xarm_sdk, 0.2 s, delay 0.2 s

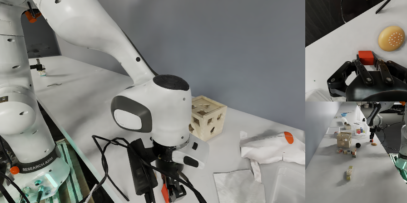R 297 -375 20, 1 -1 -100, 31 95 0, 40. Camera 109 -574 460, 51 73 -46, 81 -59 -4
arm.set_servo_cartesian([296.7, -374.9, 20.4, -179.8, 0.5, 162.0])
arm.set_gripper_position(390)

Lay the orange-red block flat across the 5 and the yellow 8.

arm.set_servo_cartesian([298.2, -359.1, 65.1, -179.4, 0.1, 162.7])
arm.set_gripper_position(0)
